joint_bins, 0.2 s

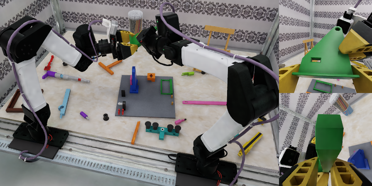R joints 41 74 57 -4 -2 57, 316 -17 274, 68 64 -36, 14 -60 -79, 17. L joints -21 96 39 68 46 -14, 335 22 249, 34 -93 12, -94 -32 11, 84. Camera -433 -181 755, 69 17 -70, 23 -97 -1

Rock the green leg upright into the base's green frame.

128 128 129 126 128 129 0 128 127 128 127 128 128 117
